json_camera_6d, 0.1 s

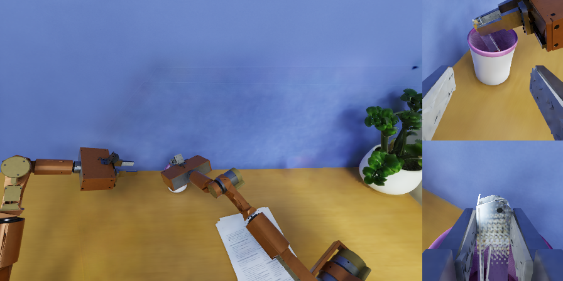R -147 90 796, -56 -17 81, 80 -36 47, 17. L -274 95 691, 77 10 63, 50 52 -69, 42. Base. Camera 677, 1 -80 -61
{"right": {"position": [-0.147, 0.090, 0.796], "rotation": [-0.206, -0.918, -0.338, 0.805, -0.356, 0.475], "gripper": 0.017}, "left": {"position": [-0.274, 0.095, 0.691], "rotation": [0.402, -0.846, -0.350, 0.502, 0.523, -0.689], "gripper": 0.042}, "base": [0.000, 0.000, 0.000]}

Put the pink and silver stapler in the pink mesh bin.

{"right": {"position": [-0.147, 0.093, 0.798], "rotation": [-0.206, -0.917, -0.340, 0.805, -0.357, 0.474], "gripper": 0.000}, "left": {"position": [-0.274, 0.095, 0.691], "rotation": [0.402, -0.846, -0.349, 0.502, 0.523, -0.689], "gripper": 0.041}, "base": [0.000, 0.000, -0.001]}
